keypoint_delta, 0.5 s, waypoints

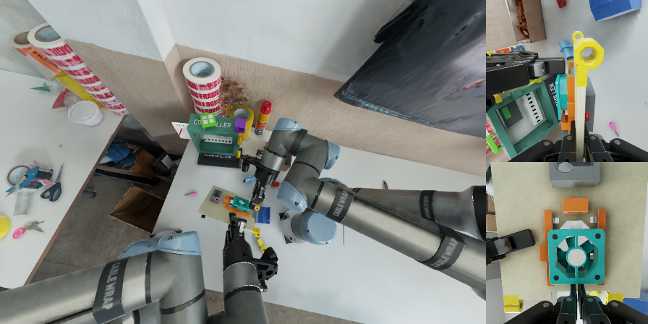R 75 553 54, -29 65 -70, 15 76 64, 5. L 3 517 13, -12 69 71, -30 66 -69, 8. Camera 762, 7 92 38, 100 -7 0

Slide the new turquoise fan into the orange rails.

R490498504499496496500503502 L500500500502495505498505495
